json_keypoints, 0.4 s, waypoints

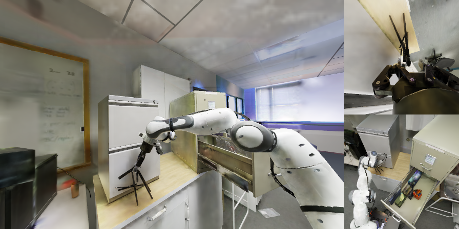R 708 335 221, 20 45 -87, -92 40 0, 61. Camera 49 521 540, 81 -59 2, -59 -81 -3
{"arm": {"points": [684.5, 280.2, 325.2, 745.1, 318.7, 220.9, 671.1, 350.6, 220.8]}}

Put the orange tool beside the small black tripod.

{"arm": {"points": [663.9, 168.6, 423.5, 721.3, 185.3, 311.9, 662.2, 239.3, 318.5]}}
